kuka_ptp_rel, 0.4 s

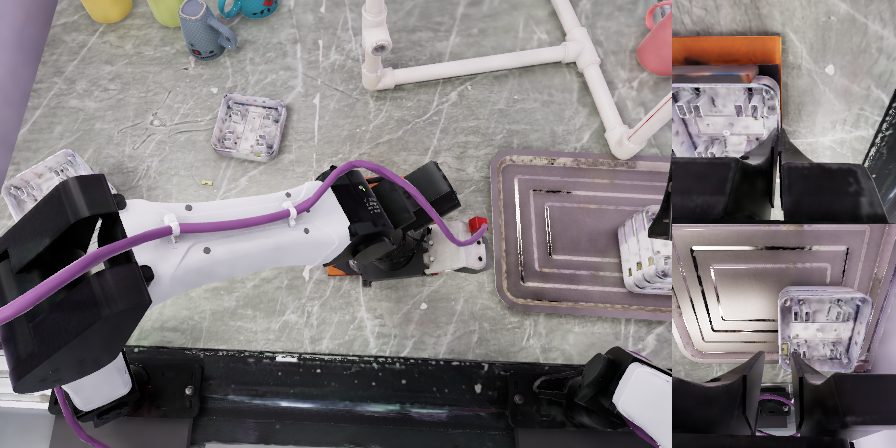R joints -26 68 52 -55 -8 -22, 207 -393 125, 36 -2 -93, -4 -100 0, 30. L joints -62 109 72 -34 9 24, 173 -45 39, 3 -36 -93, -100 -4 -1, 2. Camera -2 7 706, 34 3 -94, 3 -100 -2

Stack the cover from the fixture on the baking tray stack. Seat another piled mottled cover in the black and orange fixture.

R: PTP_REL {A1 0.01, A2 0.09, A3 0.20, A4 -0.07, A5 0.00, A6 0.01}
L: PTP_REL {A1 0.00, A2 0.03, A3 -0.10, A4 0.14, A5 0.04, A6 0.01}
L: GRIP(0.0)
